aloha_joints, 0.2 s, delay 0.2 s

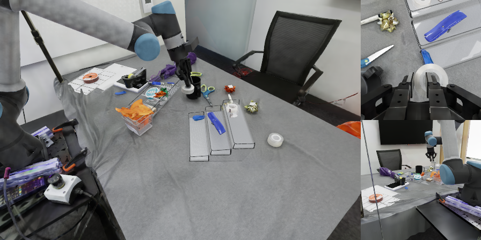R joints -200 -61 93 -136 -102 33, 683 -157 186, 15 -28 -95, -81 -58 4, 17. Camera 264 -727 611, 40 62 -67, 81 -58 -6
[-3.483, -1.065, 1.615, -2.366, -1.788, 0.575, 0.20]

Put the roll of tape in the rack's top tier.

[-3.698, -0.871, 1.367, -2.392, -1.694, 0.219, 0.00]
